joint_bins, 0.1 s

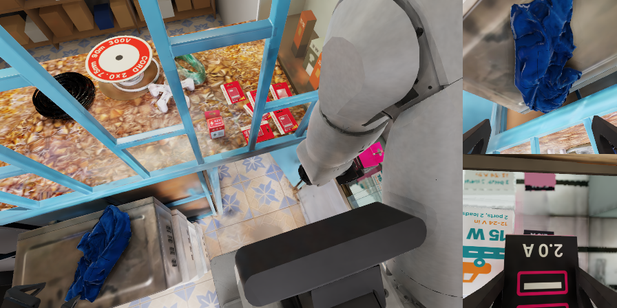R joints 39 -194 0 140 -97 -53 1, 305 -381 61, 1 -89 -46, 100 1 0, 57. L joints 16 156 -69 -138 -105 9 -24, 209 513 103, 40 -14 -91, 59 80 13, 89. Camera 166 89 722, 40 -13 -91, -30 -95 0

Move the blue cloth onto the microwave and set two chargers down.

124 128 126 129 131 130 132 151 128 128 128 128 128 128 128 255
